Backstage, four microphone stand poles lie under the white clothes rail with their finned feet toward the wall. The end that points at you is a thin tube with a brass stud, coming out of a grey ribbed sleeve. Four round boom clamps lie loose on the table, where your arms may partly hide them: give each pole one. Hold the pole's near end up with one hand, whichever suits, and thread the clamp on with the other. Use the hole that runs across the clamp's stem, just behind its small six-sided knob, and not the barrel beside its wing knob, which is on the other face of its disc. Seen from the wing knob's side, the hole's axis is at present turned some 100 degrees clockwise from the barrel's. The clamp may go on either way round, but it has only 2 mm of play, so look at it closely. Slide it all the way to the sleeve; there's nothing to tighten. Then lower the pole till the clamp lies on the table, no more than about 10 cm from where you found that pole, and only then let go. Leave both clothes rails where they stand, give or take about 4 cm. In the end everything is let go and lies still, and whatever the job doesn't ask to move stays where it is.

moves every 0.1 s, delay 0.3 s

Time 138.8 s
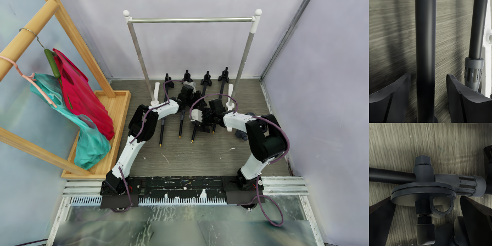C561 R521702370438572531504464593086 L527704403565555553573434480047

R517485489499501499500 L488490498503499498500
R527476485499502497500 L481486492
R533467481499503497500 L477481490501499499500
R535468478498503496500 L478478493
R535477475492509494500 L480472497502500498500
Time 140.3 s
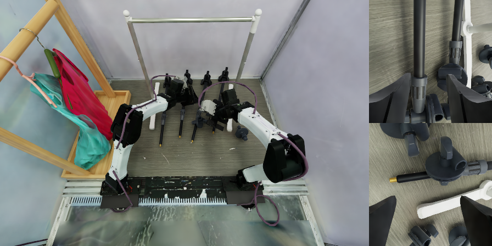C561 R544683364468586539533471590086 L514686396564556553572433483047

R529501483485527488500 L486484501500501501500
R528503482485527488500 L486487502
R528502483486528488500 L485491503499501501500
R528503483487528488500 L485495504
R529504483487528487500 L483497505
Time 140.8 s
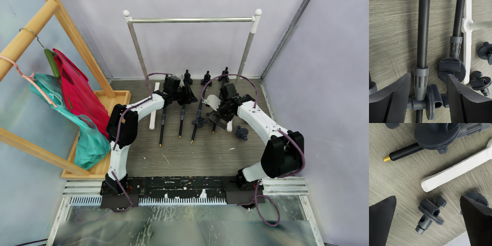C561 R553681362491594533556477579086 L509682395563558552573434485047

R530505483487528487500 L482500506500501501500
R531506483487529487500 L480503505
R531507482487529487500 L478511505
R532508480488529487500 L475518503499501501500
R532509479488528487500 L474524505
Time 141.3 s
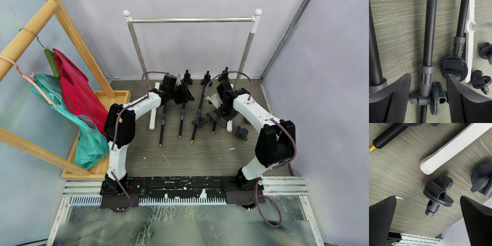C561 R559684360509597522572478566086 L505681397562558552573433487047

R530508479488525487500 L475523507500502500500
R525504481490521489500 L480517507
R521501483492517490500 L484515507502503499500
R519499484493514492500 L487517505502503499500
R516498485494512493500 L489519503
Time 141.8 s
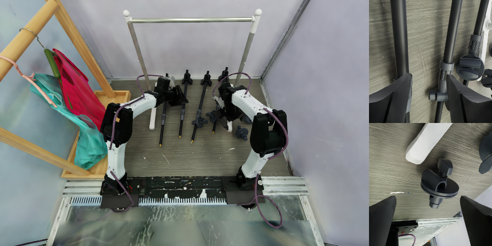C561 R568690358524597507586475545086 L495688397561561550574434491047

R515498486494510493500 L490518504
R514497486494509493500 L491517505
R514496486494508494500 L492517505
R513496487494507494500 L491519503
R513496487494507494500 L491522502499502501500
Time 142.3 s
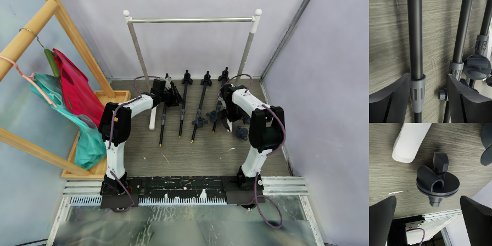C561 R572692357529596501590473535086 L491691398562560551574433489047

R512496487494506494500 L491522502
R511495488494505495500 L493520503
R510494488494504495500 L495519502
R509494489495503495500 L496520501
R508493489495503495500 L496520501
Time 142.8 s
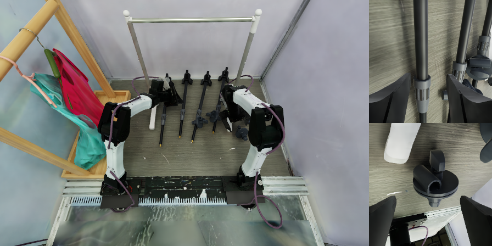C561 R573693356530595497591472531086 L489692398562559551573433488047

R508493489495503496500 L496520501
R507494490495502496500 L497519500
R505496492496502497500 L497516499
R503498494497501498500 L499508499
R502499496
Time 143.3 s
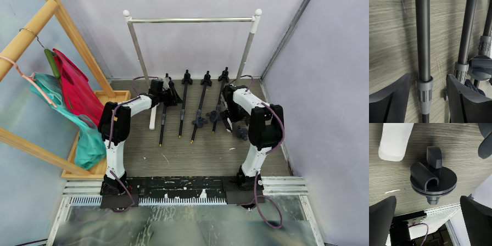C561 R575692355533594495590470530086 L489694399563560550573433488047

L501496501
L501496501
L500497501
L500497501
R499500501 L500497501
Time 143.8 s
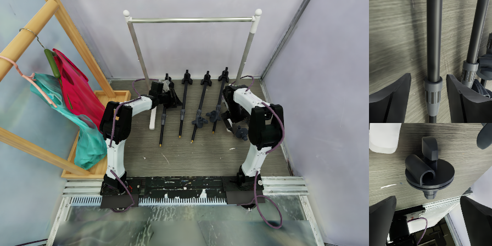C561 R576691353535593491590469530086 L488697398563561549574434488047

L500497501
L500497501
L500497501
L500497501
L500497501
L500498501
L500498501
L501498501
L500498501
L501498501
L500498501
R501504501502499500500 L504499504
R503508501 L507500507
R507516500502498499500 L512504511
R510521498502497499500 L516513512
R510517498501497499500 L513520505496499501500
R510516500502497498500 L512525503495499502500
R510514502502498498500 L513523500495499502500
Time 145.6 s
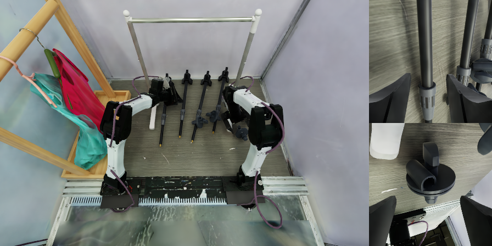C561 R576695353535594493590469530086 L490693403564557552573433485047

R510515499 L515520502496499502500
R509511498 L513518500496499502500
R508511498 L511518498496499502500
R508511498 L509518498496499502500
R508513496 L509519499496499502500
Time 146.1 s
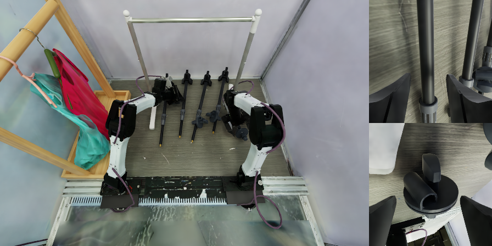C561 R579699353535594495590468530086 L493697406564557551572433485047

R509514495 L510520499496499502500
R509514495 L511520499496499502500
R508513495 L510519498496499502500
R507511496 L508517497496499502500
R506509495497499498500 L506515496497499503500
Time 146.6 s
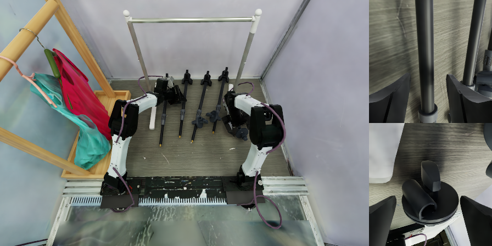C561 R579702354534594497590468530086 L495699408564558551572432486047

R505508494497499498500 L505514495497499503500
R505508494497499498500 L505513495497499503500
R505508493497499498500 L505513494496499502500
R504507494497499499500 L505513494496499502500
R503504497 L504513494496499502500
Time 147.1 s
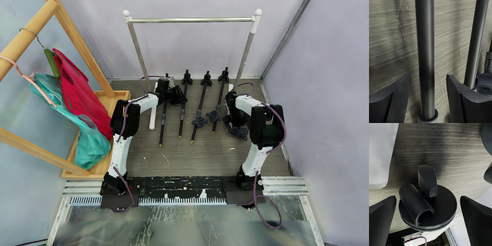C561 R580703354535594498590468530086 L496700409564558551573433486047

L502511496497499502500
L500505498
hold
L499498502
L499498501
